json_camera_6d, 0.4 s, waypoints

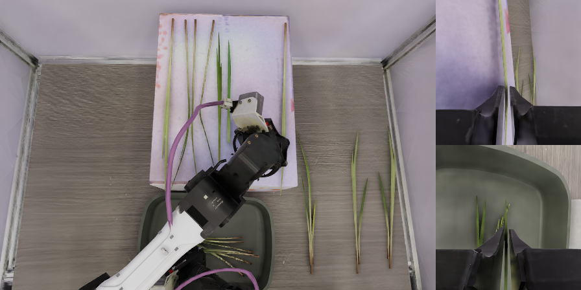R -102 269 728, -74 -20 64, -1 -95 -30, 5. L 139 -10 620, 54 -55 64, 75 -4 -66, 5. Camera 851, 2 -21 -98
{"right": {"position": [-0.102, 0.269, 0.728], "rotation": [-0.670, 0.230, -0.706, -0.007, -0.953, -0.304], "gripper": 0.005}, "left": {"position": [0.139, -0.010, 0.620], "rotation": [-0.391, -0.836, -0.384, 0.746, -0.045, -0.664], "gripper": 0.005}}

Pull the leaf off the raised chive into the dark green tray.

{"right": {"position": [-0.102, 0.269, 0.727], "rotation": [-0.671, 0.231, -0.704, -0.010, -0.953, -0.303], "gripper": 0.002}, "left": {"position": [0.137, -0.020, 0.610], "rotation": [-0.443, -0.807, -0.390, 0.724, -0.065, -0.687], "gripper": 0.002}}
